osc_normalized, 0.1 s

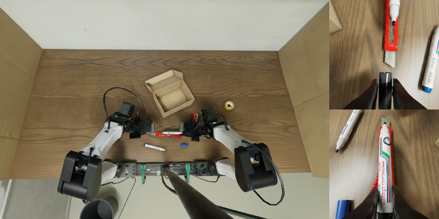R 188 -90 48, -1 74 -67, 100 -1 -3, 16. L 200 103 59, 0 -56 -83, -100 0 1, 15. Camera 38 33 903, 32 -4 -95, -1 -100 3

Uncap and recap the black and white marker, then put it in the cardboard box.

[0.002, 0.000, 0.000, -0.005, -0.005, 0.004, 1.00, 0.000, 0.000, 0.000, 0.000, 0.000, 0.000, 0.99]
